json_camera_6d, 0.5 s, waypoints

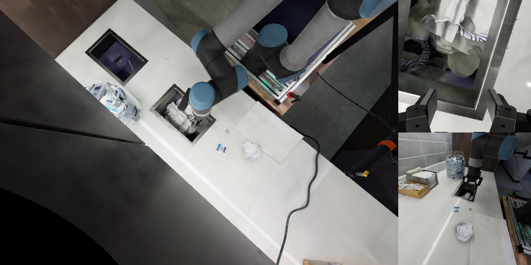R 10 -75 794, 1 12 99, 46 -88 10, 52. Camera 856, 0 -12 -99
{"arm": {"position": [0.010, -0.075, 0.794], "rotation": [-0.889, -0.455, 0.063, 0.459, -0.883, 0.103], "gripper": 0.052}}

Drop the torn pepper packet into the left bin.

{"arm": {"position": [0.129, -0.019, 0.802], "rotation": [-0.979, -0.203, 0.031, 0.205, -0.972, 0.117], "gripper": 0.052}}
